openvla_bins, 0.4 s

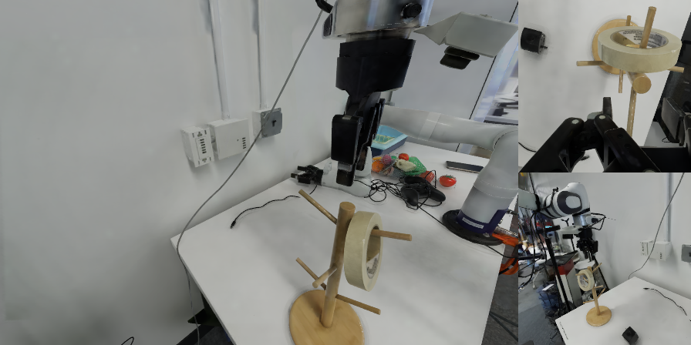R 137 -3 311, 5 88 48, -62 40 -67, 52. Camera 553, -5 -88 -48

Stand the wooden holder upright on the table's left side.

done
